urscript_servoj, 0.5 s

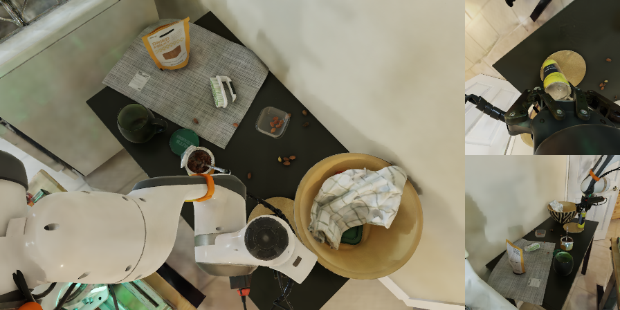R joints -32 5 -11 -145 5 159 -6, 368 -347 130, 12 -10 -99, 67 74 1, 58. Camera 242 -311 1104, 23 20 -95, 64 -77 0
servoj([-0.5504, 0.0791, -0.1989, -2.5239, 0.0911, 2.7819, -0.0965])
rq_move(89)

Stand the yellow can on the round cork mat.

servoj([-0.5462, 0.0894, -0.2000, -2.5168, 0.0956, 2.7973, -0.1061])
rq_move(188)
